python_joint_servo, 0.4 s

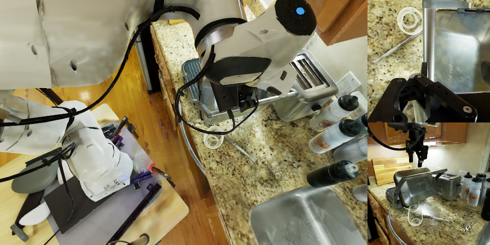R joints -7 -21 -20 -129 8 112 -4, 428 -172 345, 13 20 -97, 38 89 23, 70. Camera 90 -339 871, 27 33 -90, 77 -64 0
arm.servo_j([-0.118, -0.363, -0.344, -2.253, 0.137, 1.947, -0.077])
arm.gripper.move(0.070)

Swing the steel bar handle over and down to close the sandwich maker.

arm.servo_j([-0.128, -0.252, -0.394, -2.231, 0.189, 1.975, -0.150])
